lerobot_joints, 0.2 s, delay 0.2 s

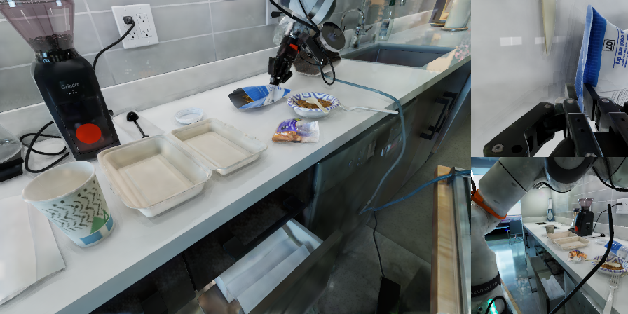R joints -34 50 -5 -67 39 97 -37, 638 -298 33, 14 59 -79, 19 77 61, 10. Camera 242 450 303, 52 -65 -56, -81 -58 -8
{"j1.pos": -33.9, "j2.pos": 50.2, "j3.pos": -4.7, "j4.pos": -67.0, "j5.pos": 38.5, "j6.pos": 97.5, "j7.pos": -36.7, "grip.pos": 13}

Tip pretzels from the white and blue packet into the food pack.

{"j1.pos": -33.9, "j2.pos": 48.9, "j3.pos": -4.8, "j4.pos": -69.1, "j5.pos": 38.6, "j6.pos": 97.6, "j7.pos": -37.1, "grip.pos": 0}
